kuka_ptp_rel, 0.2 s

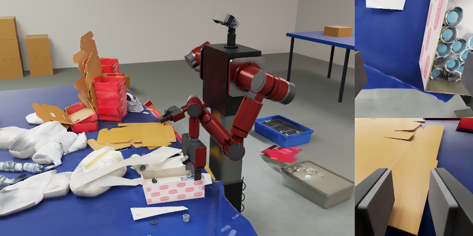R joints 61 -99 116 80 -58 38 -133, 216 -520 25, 95 7 -30, 7 -100 0, 27. L joints -114 -90 105 -116 -11 138 -23, 378 429 146, -1 -2 -100, 2 -100 2, 78. Camera 903 1675 877, -32 -88 -34, -94 34 0

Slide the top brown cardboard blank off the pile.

R: PTP_REL {A1 -0.90, A2 -2.96, A3 -3.59, A4 4.89, A5 -2.69, A6 -4.50, A7 1.24}
R: GRIP(42.0)
